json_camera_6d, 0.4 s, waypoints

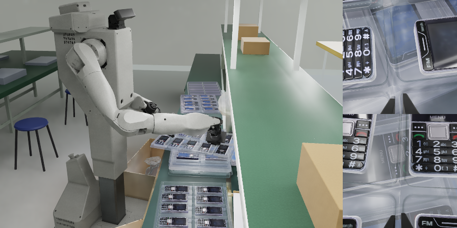R 254 165 1887, 18 52 83, 96 11 -27, 5. L 8 127 2006, 65 76 -4, -45 34 -83, 6. Camera 920, 0 -94 -34
{"right": {"position": [0.254, 0.165, 1.887], "rotation": [0.233, -0.846, 0.480, 0.956, 0.107, -0.274], "gripper": 0.005}, "left": {"position": [0.008, 0.127, 2.006], "rotation": [0.617, -0.556, -0.557, -0.445, 0.337, -0.830], "gripper": 0.006}}

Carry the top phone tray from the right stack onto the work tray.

{"right": {"position": [0.253, 0.162, 1.891], "rotation": [0.215, -0.851, 0.479, 0.961, 0.096, -0.260], "gripper": 0.016}, "left": {"position": [0.001, 0.129, 1.998], "rotation": [0.626, -0.558, -0.545, -0.453, 0.308, -0.837], "gripper": 0.016}}
